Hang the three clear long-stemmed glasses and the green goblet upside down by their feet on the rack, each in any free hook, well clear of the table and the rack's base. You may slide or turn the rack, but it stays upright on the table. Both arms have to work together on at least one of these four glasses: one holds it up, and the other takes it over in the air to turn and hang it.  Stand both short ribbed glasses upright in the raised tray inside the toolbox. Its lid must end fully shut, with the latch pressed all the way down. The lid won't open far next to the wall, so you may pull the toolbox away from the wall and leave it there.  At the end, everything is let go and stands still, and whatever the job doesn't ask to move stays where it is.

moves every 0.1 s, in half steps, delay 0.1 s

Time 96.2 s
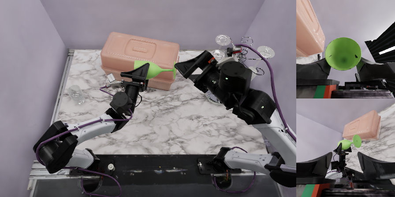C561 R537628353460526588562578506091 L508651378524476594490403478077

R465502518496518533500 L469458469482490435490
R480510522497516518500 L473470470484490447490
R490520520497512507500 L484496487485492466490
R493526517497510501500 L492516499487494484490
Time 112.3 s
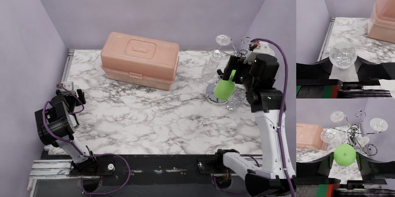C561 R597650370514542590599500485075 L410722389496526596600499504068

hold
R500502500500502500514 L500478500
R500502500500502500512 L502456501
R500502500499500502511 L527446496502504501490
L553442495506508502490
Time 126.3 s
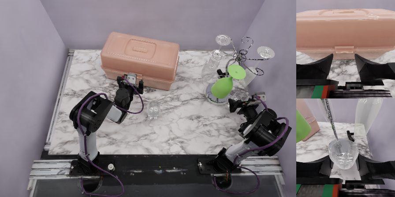C561 R624710370487512599599502513068 L491709405525503597597501475079

R450492435494486504490 L508506518
R442488434495484502490 L508508518
R437486437494482504490 L508506518
R450498452493486506490 L505504515
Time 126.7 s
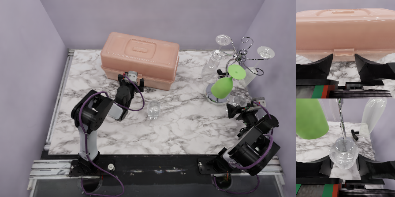C561 R617706361483512598599502516068 L492709408525503597597502475079

R444500457491486507490 L503504508
R440506457489486511490 L501504503
R424502453489484513490 L501504503
R413492453492482510490 L501504503
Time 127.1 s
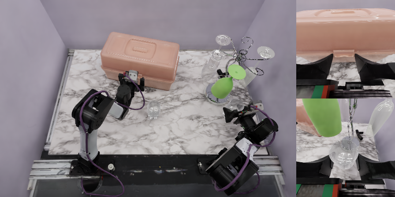C561 R609702355479512597598501521068 L493709409525503597597502475079

R434502466489486513490 L501504503
R428508476485486516490 L501504503
R422506485485484518490 L501504503
R421492488489486513490 L501502503
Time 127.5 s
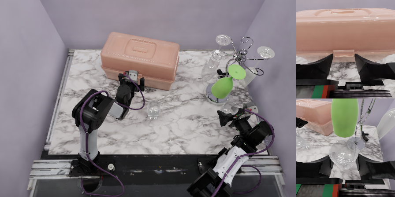C561 R599700350472513595596501528068 L493709409525503597597502475079

R423480498493490508490 L501500503500500500460
R431476507491496507490 L501498503500500500460
R434474519491500507490 L502496501500500500460
R444460527495506502490 L500496500502500501460
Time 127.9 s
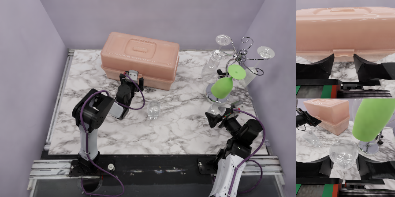C561 R583700349458515590591505541068 L493710409525504597597502474069

R455448543502512501490 L500496500502500501460
R460444553504514500490
R481444553509518499490
R480432561516518498490
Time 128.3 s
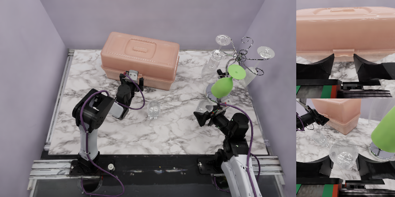C561 R570700351452522585587509548068 L493710409525504597597502474069

R474414567524516499490
R456400575528510500490
R443396574529506503490
R452394573531508504490
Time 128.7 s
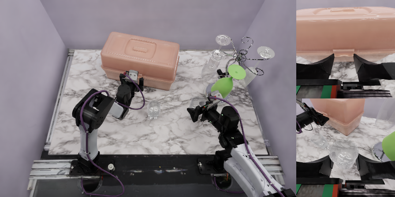C561 R562700356453526584588507547068 L493710409525504597597502474069

R460394568532510506490
R468398560532508506490
R476402551529508507490
R478406545529506507490
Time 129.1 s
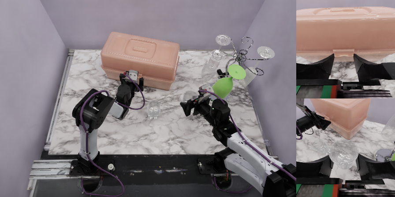C561 R555697363453526584588504548068 L493710409525504597597502474069

R478412539527504508490
R480420535525504508490
R481422531523504507490
R482422529523504507490
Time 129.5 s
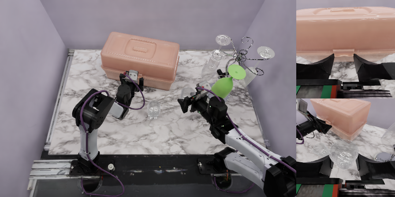C561 R552694365453524585588503547068 L493710409525504597597502474069

R482422529523504507490
R484422530523502507490
R487426527521502506490
R492430527521504506490
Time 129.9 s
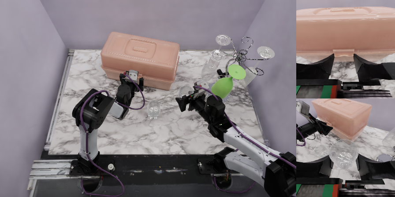C561 R550693366453523585588502548068 L493710409525504597597502474069

R493432523521504506490
R496434522521502506490
R496436522519502505490
R496434522519502505490
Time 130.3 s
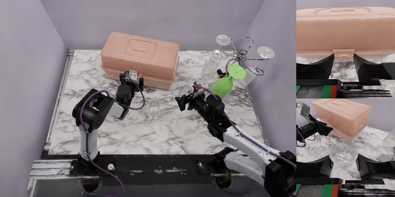C561 R549692367453522586588502547068 L493710409525504597597502474069

R496440520517502505490
R499460513514502503490
R502484505506502502490
R504502501
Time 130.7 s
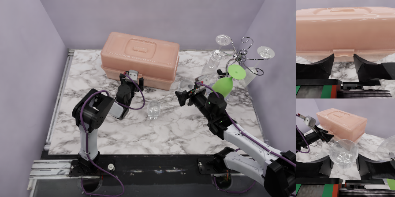C561 R548683370453513587588501547068 L493710409525504597597502474069

R503508499
R501508498
R499508497
R501508498
R503508499
R501508498
R501508498
R499508497
R501508498
R499508497
R501506498
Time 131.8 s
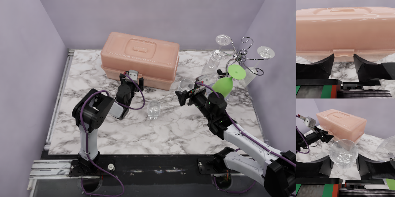C561 R548683370454513588588500547068 L493710409525504597597502474069

R501506498
R500504500
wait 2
L491498484
L483498466
L476500447496500500490
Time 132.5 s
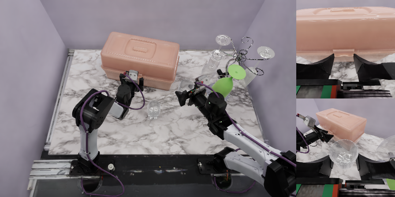C561 R548684370454513588588500547068 L493710409526504597597502474069

L469498432493500502490
L466500427483500504490
L468498429476500506490
L472498440472498506490
